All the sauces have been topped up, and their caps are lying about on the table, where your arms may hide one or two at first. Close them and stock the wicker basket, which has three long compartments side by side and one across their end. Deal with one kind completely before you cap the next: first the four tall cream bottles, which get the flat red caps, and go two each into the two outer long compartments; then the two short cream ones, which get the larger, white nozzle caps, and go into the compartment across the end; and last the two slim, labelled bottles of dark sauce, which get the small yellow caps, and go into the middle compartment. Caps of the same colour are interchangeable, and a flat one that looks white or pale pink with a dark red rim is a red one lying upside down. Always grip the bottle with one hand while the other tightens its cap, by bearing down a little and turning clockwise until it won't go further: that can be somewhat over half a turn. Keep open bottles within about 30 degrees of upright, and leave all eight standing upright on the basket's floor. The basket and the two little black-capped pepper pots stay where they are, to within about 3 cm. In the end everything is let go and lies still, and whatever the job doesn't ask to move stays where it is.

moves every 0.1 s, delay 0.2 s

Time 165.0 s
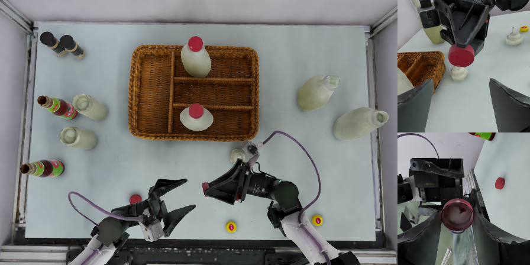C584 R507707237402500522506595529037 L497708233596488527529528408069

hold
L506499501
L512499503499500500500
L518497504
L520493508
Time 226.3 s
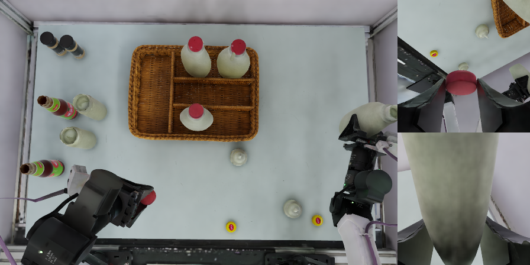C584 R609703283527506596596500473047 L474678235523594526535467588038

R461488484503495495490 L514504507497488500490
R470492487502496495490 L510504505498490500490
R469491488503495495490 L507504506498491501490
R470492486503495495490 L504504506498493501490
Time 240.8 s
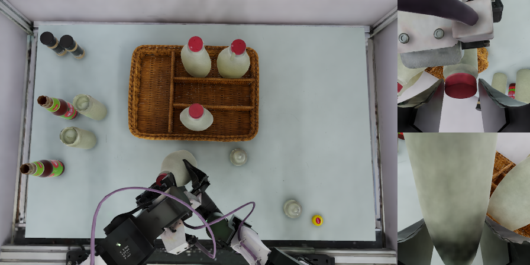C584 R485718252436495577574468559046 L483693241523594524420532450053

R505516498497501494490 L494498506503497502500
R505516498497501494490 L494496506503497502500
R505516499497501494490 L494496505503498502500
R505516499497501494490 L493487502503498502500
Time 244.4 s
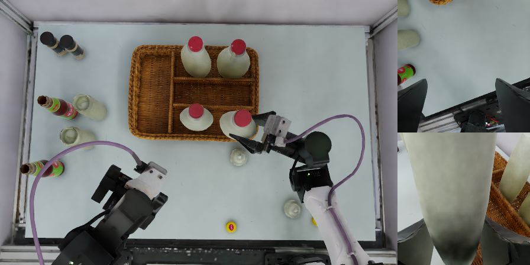C584 R525698281408506538538500592046 L460687239505584554585525453084

R499491509498492502490 L474514533524476496500
R500491504497494502490 L473514535526475496500
R501491499497495501490 L475514537528474496500
R501488498498495501490 L475514537529474496500
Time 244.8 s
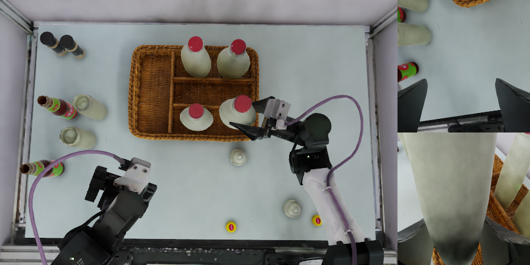C584 R525699286406506534534502594046 L453695244494575565591530473084

R501487499499496501490 L476514537529474495500
R501488499498496501490 L475513536530473495500
R502491499498497501490 L475512535531473494500
R501496499497498501490 L475512532531473495500
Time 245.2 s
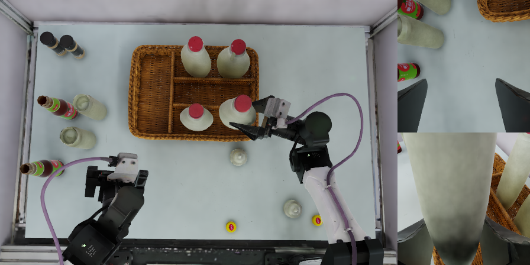C584 R525696286405505531532501595046 L445707251477561576594533502084

R500501498497499500490 L475513530531473495500
R500503498 L474514528530473495500
R500502500 L473517525530472496500
L472516522530472496500
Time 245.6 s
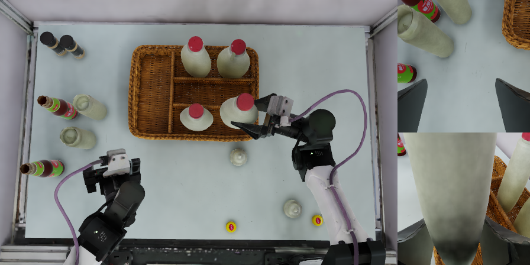C584 R525696285405505530530504595046 L438717257460546580591530529084

L473516519531472496500
L473515517531472495500
L474515514531473496500
L476512512529474496500
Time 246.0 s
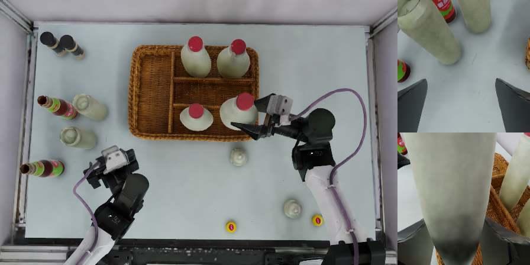C584 R525696285405506530530504595046 L433727261445533577583524550084

L479508508526478496500
L481503506522481497500
L483501503519484498500
L484502501515486499500
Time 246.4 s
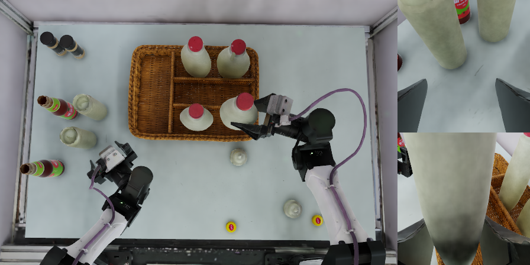C584 R525696285405505530530504595046 L428735264431519570572512568084

L485503499511488500500
L486501498510489500500
L487501498508491500500
L489501498507492500500
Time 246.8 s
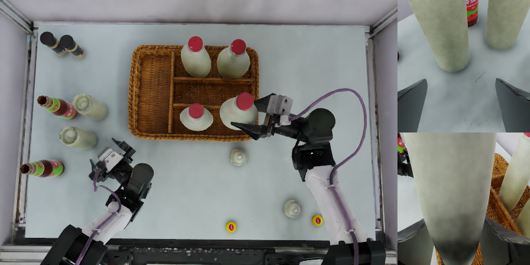C584 R525696285405505530530504595046 L426738265426514566567507574084

L489502498506492500500
L490501498505493501500
L491499499505493501500
L492496499505494501500
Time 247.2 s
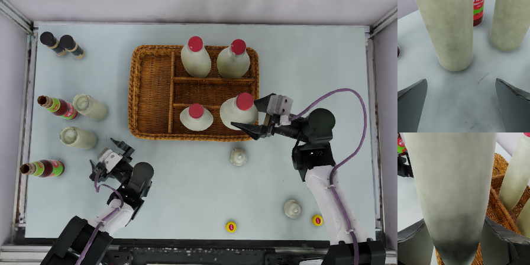C584 R525696285405505530530504595046 L425740265424513564565506576084

L492494499504495500500
L493492500504495500500
L493493499504495500500
L493493499503496501500
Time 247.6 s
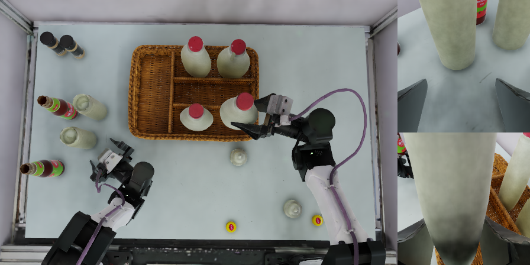C584 R525696285405506530530504595046 L425741265423512563564505577084

L495493500503496501500
L497495500502497500500
L498496500
L500498501
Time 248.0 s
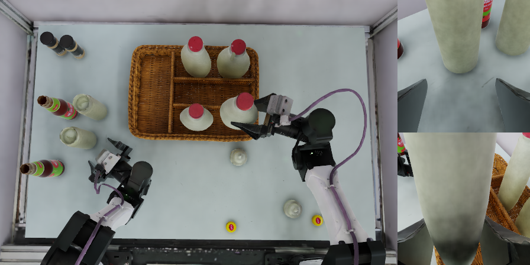C584 R525696285405505530530504595046 L423740264421511560561503579084

hold
hold
L501498501
hold
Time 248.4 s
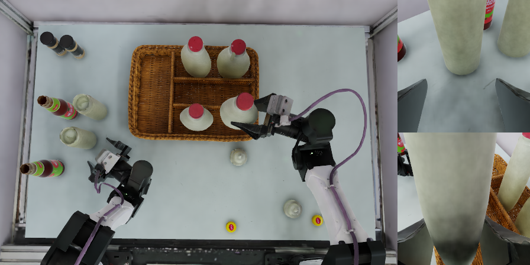C584 R525696285405505530530504595046 L423740264420510560560504580084

hold
hold
hold
hold
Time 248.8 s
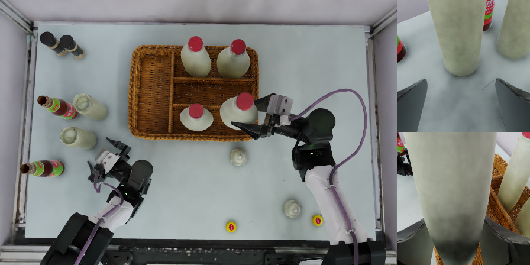C584 R525696285405505530530504595046 L423739265420510560560503580084

R500504500503499501490 L497498504502500501500
R500508501505499501490 L494495507503498501500
R501519501505498501490 L484499513504495502500
R501531499503498501490 L477507516502492504500
R501541496 L471513519500490505500
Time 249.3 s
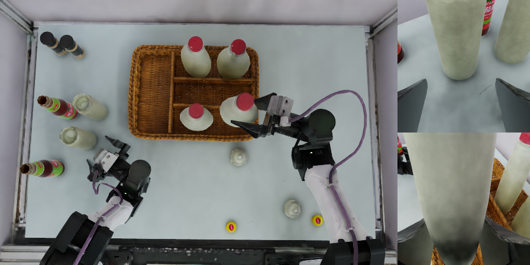C584 R525695287405503530530498595046 L422737266419509558559499581084

R502547494497499500490 L470514519500490505500
R503546492496499500490 L477509515500493504500
R503543492497499500490 L483506511500495503500
R503539492 L492503505499498503500
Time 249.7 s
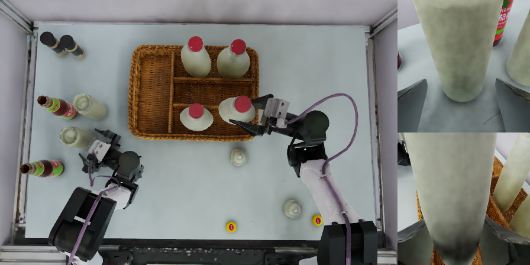C584 R525705288404502529529496596046 L412742272413505548548501588084

R503537491497499500490 L498502503
R503533491496500500490 L500504500
R503529490496500500490 L500505499498501501500
R503526490496500500490 L500505499498502501500
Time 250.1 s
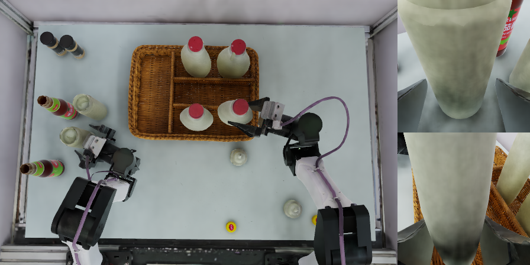C584 R525713288404502529529496596046 L410742274411503546546500589084

R503524490496500500490 L500506499497502501500
R503523490495500500490 L500506499497502501500
R503524490494500500490 L500505499497502501500
R503524490493500500490 L501503500
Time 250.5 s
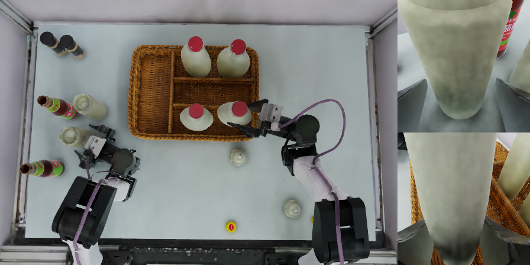C584 R525717288404501529529494596046 L410742274411503546546501589084

R503525489493500500490 L501502500
R503523489493500500490 L501502500
R503520489493500500490 L500502499
R503517489493500500490 L500502499
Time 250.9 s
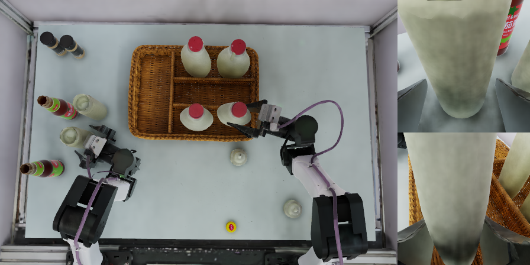C584 R524719288404501529529494596046 L410743274411503546546502589084

R503515489493500500490
R503515489493500500490
R503515489493500500490
R503514491493500500490
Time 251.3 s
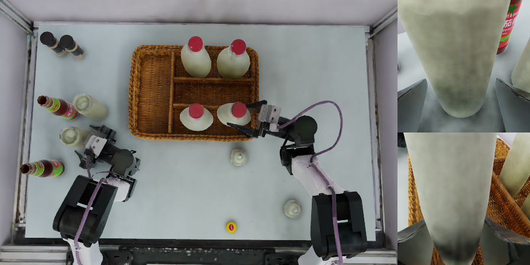C584 R525720288404501529529494596046 L410743274412503547547502588084

R502508494495500500490
R502504498
R501502499
R500502499
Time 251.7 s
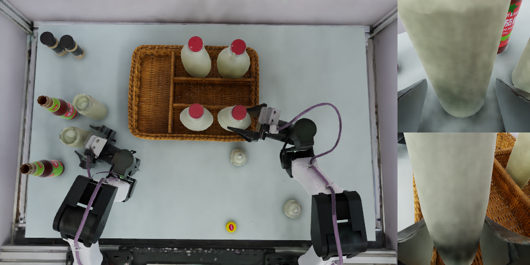C584 R525723286404502529529499596046 L410743274412503547547503588084

R500502499
R500501499
R500501499
R500502499
R500502499
R500501499
R500501499
R500501499
R500501499499499500527 L500500500500500500460
R500501499499499500527 L500500500500500500460
R499502499499500500523 L500500500500500500466
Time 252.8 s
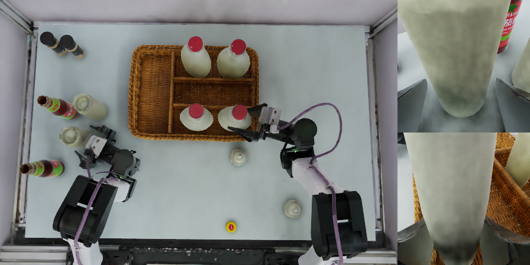C584 R525723286404502529528499596059 L410743274412503547547503588066

R500502500 L500500500500500500483
R500503501 L500500500500500500483
R500503501 L500500500500500500483
R500503501
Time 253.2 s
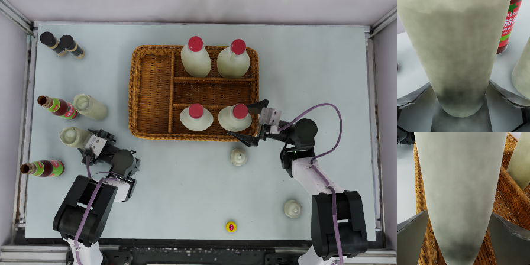C584 R525723285404502528528498596072 L410743274412503547547503588058

R506501496498500500500 L500495499498500501490
R513500491498498500500 L500489498495500502490
R526498488498498499500 L500475499496500501490
R537495486 L500460499496500501490
R530495487498499499500 L500460501
R527497487500499497500 L503451506506502498490
R523501485501499496500 L505451507508504498490
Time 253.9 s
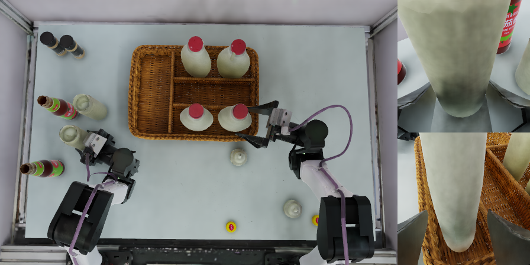C584 R535720284405502530530500595072 L410738273412505548548510587058

R517504486500499496500 L505460506507503498490
R518501481503500492500 L512462503507509498490
R517500475506501487500 L519467500506514498490
R516501463508500481500 L528468496506521499490
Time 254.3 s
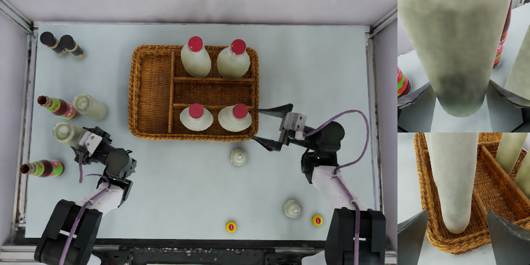C584 R542719282405505532532496595072 L410729274414505551551506586058

R516504456510499477500 L537463496508526498490
R513515452507497474500 L543460498510528498490
R510526450503494473500 L544457499512529497490
R505530454501492472500 L546457500513529497490
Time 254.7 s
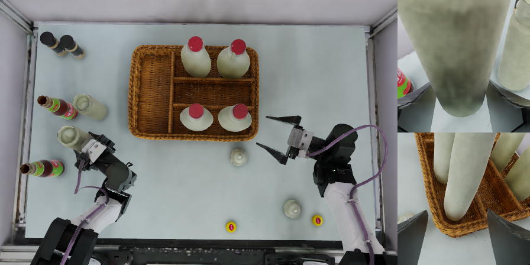C584 R547712272409521535529474592072 L419725270429506570570510570058

R502525459502489472500 L547459499513529497490
R498516467504486472500 L549459498513530496490
R494509473505484473500 L551459497514530496490
R492507477505483473500 L552460496514530495490
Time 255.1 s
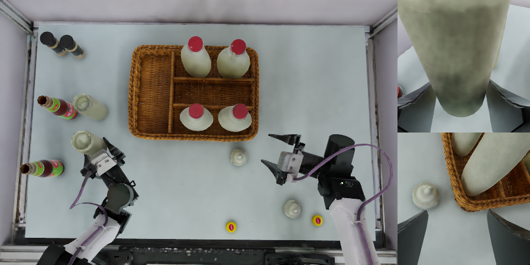C584 R548718261415543529514465593072 L431721267451505587587508549058

R492508479503483474500 L553462495514531495490
R492508482503482474500 L555465495513531495490
R493508485503482474500 L556465494513531495490
R493509487502482475500 L558466494513531494490
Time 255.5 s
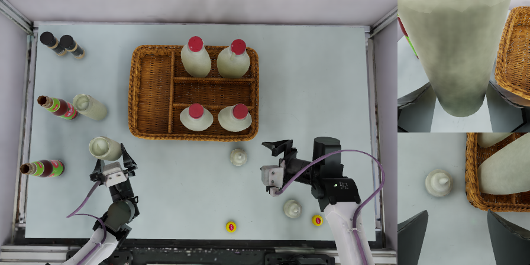C584 R545719257424562519490459591072 L444718264477504597597507523058

R494511488501482475500 L558467492513532494490
R494513490500483475500 L558469491513532493490
R494514491499483474500 L559468490513532492490
R494514492499482474500 L560467489513532491490
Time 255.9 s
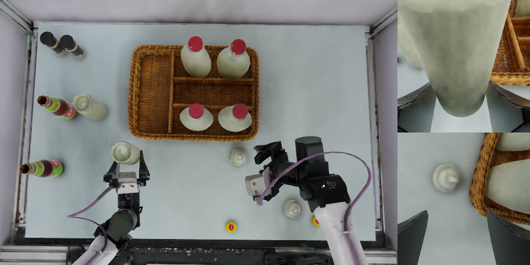C584 R542720255436576512469459586072 L456720261502506600600509498058

R495512494500483475500 L558467488513531491490
R499511495499487481500 L545468491512525491490
R499511495499487480500 L531465495512517491490
R497512496499485479500 L520461498513510490490
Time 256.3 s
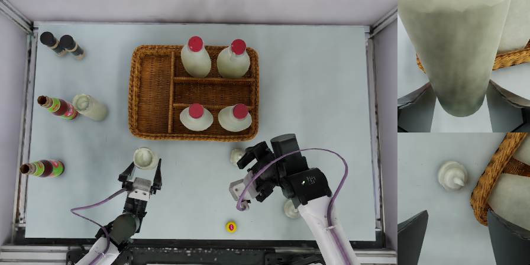C584 R539722254452588507448465578072 L470722258529508595595508471058

R493513498499483476500 L514460501513505489490
R492515498499481475500 L511459502513503489490
R496516500499482474500 L510459502513502489490
R499516501499484476500 L509459502513502489490
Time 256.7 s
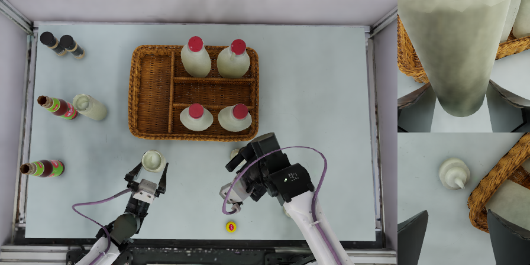C584 R536724255469595504432475569072 L472723257535508593593507465058

R501513500498487480500 L509460502513502490490
R502512498498489483500 L507462503512501490490
R502511498497490486500 L505466504511501491490
R500511498497490487500 L503472504509500493490
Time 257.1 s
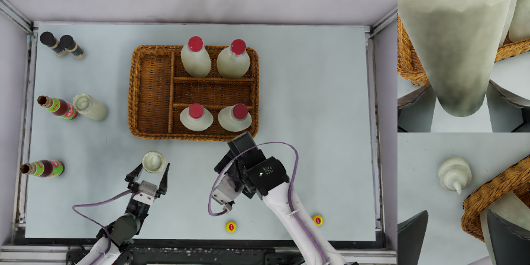C584 R534727257487599503420488559072 L474719257537503593593505463058

R499511498496491489500 L503479503507500495490
R498511497496492489500 L502487503504500497490
R498510496496492490500 L501493503
R498508495496493492500 L500498502
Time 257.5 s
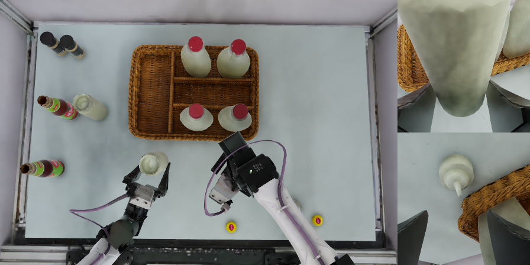C584 R534729258494600503417493555072 L475713257537494593593503463058

R499507494496494494500 L500502501
R501506494495496495500 L499504500
R501505495495496496500 L499504500
R501505494495497496500 L499504500
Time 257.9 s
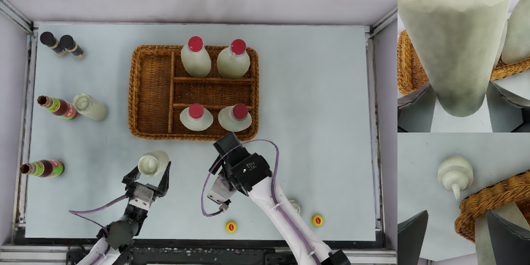C584 R533730258497600503415496553072 L475712258537493593593502463058

R501505494495497496500 L500504500
R501505494496497496500 L500505500
R501504495497498497500 L500505500
R500501497 L500504500
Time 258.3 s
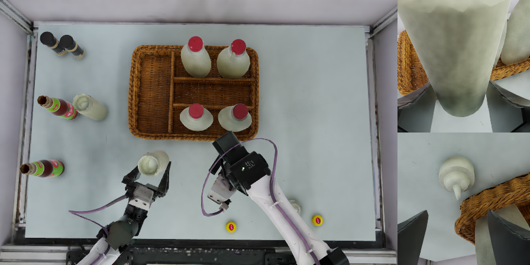C584 R533731257500600500414500551072 L475712257537493593593502463058

L500504500
L500503500
hold
hold
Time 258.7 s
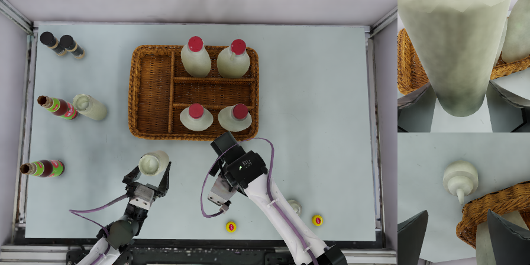C584 R533731256501600499414502550072 L475713257537494593593503463058

hold
R498506503501500501500
R496511505502500502500
R495520505
R496528504
R499534500
R500534499
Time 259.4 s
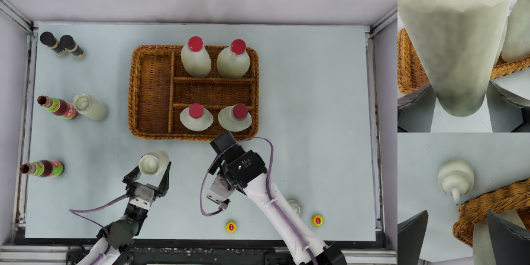C584 R532733258500600501414500550072 L475713257537494593593503463058

R499528500
R499523500501500501500
R499520500
R501519498
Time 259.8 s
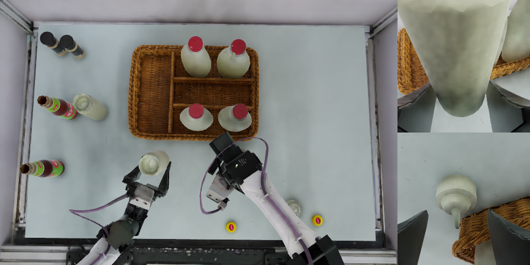C584 R532741258500600500414500550072 L475713257537494593593503463058

R501518497499500500500
R502517496
R502517496
R503516495
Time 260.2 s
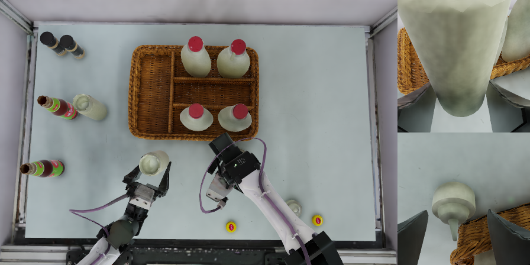C584 R532744258500600500414500550072 L475713257537494593593503463058

R503513495
R502511496
R502509496
R502509496
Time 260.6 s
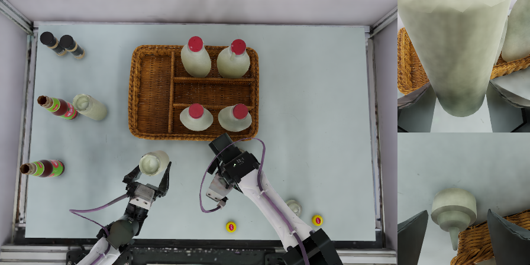C584 R532746258500600501414500550072 L475713257537494593593503463058

R503509495
R503509495
R503507496
R501504498
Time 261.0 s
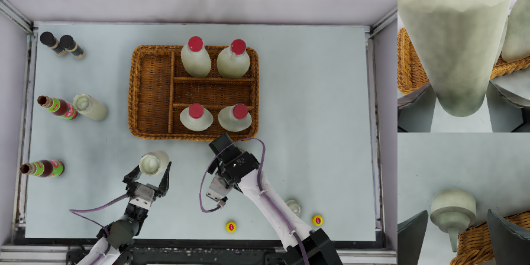C584 R533747257501600500414501550072 L475713257537494593593503463058

hold
hold
hold
hold
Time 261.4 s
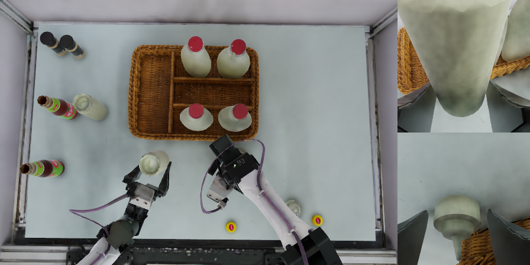C584 R533748257501600500413500550072 L475713257537494593593503463058

hold
R500500499499500499470 L506500497500505500490
R500500499499500500470 L513500495501509500490
R503493496497501498478 L522504491500516500490
